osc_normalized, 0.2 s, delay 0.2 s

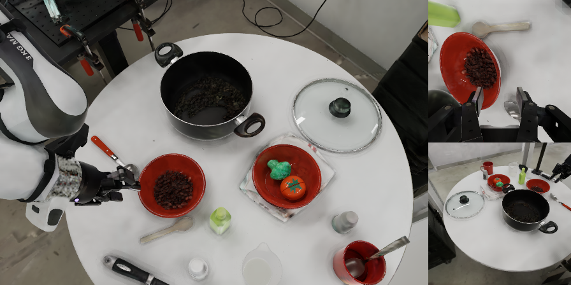R 576 -301 89, 21 42 -88, -40 -78 -47, 50. Camera 878 -336 774, -32 34 -89, 74 68 -1

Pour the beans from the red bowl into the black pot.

[0.012, 0.026, -0.058, 0.000, 0.000, 0.000, 0.08]
